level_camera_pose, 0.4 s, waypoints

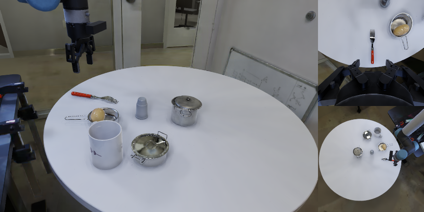R -255 300 743, 0 100 0, -24 0 -97, 85. Camera 428, 3 52 86, 100 -6 0
R436575436500600500476500403085

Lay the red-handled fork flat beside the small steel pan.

done
